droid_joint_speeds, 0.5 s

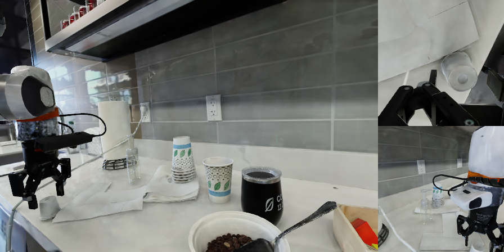R joints 77 -14 -21 -163 -9 149 -55, 189 306 47, 0 0 -100, -88 -48 0, 65. Camera 130 -317 268, 70 71 -9, 71 -71 -6

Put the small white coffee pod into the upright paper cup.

[0.00, 0.01, 0.00, 0.00, 0.00, 0.01, 0.00, 0.69]
